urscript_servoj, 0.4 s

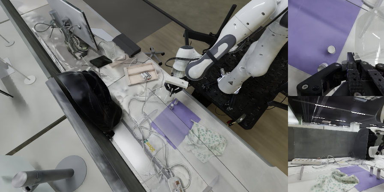R joints -67 9 35 -142 41 155 84, 459 -237 184, 36 19 -91, 45 -89 0, 6. Camera 894 -30 1032, -30 -34 -89, -75 66 0
servoj([-1.1646, 0.1489, 0.6163, -2.4777, 0.7169, 2.7093, 1.4618])
rq_move(239)

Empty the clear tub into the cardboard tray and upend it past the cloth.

servoj([-0.9446, -0.0486, 0.7415, -2.6339, 0.6399, 2.7079, 1.8234])
rq_move(254)
